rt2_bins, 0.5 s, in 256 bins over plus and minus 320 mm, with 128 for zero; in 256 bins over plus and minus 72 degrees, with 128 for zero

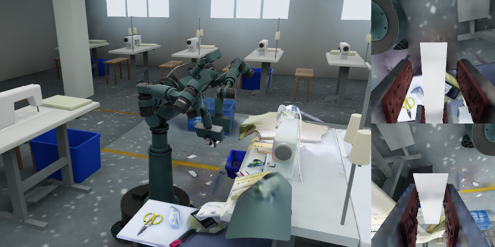R 480 -110 72, 0 47 -88, -100 2 0, 19. L 482 -53 80, -1 0 -100, 100 -2 -1, 35. Base. Head 5 60. Camera 1147 -1646 806, -45 82 -34, 88 48 0

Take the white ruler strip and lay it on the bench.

0 128 128 128 128 128 128 232 128 133 137 128 128 128 47 128 128 128 128 128
